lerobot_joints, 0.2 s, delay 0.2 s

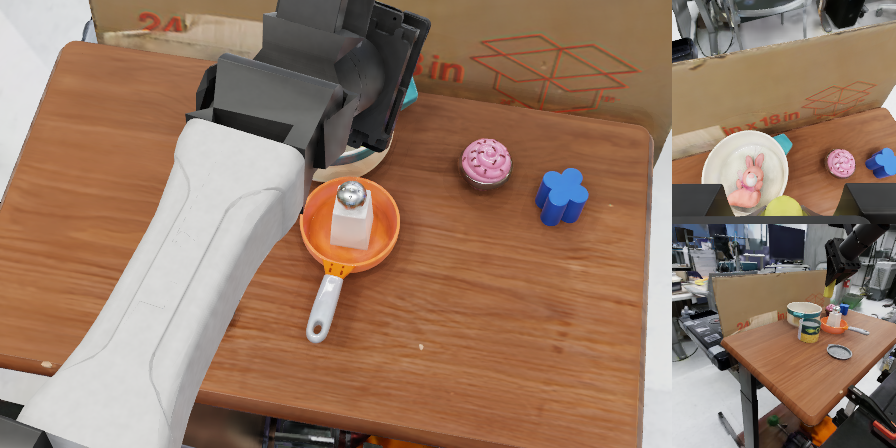R joints -4 129 121 -34 4 4, 587 -46 152, 73 -12 -67, -17 -99 -1, 26. Camera 158 -144 798, 44 12 -89, 27 -96 0
{"j1.pos": -3.5, "j2.pos": 129.0, "j3.pos": 121.2, "j4.pos": -34.3, "j5.pos": 4.3, "j6.pos": 4.3, "grip.pos": 36}

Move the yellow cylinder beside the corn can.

{"j1.pos": 8.6, "j2.pos": 131.4, "j3.pos": 122.2, "j4.pos": -32.4, "j5.pos": 1.1, "j6.pos": 1.1, "grip.pos": 27}
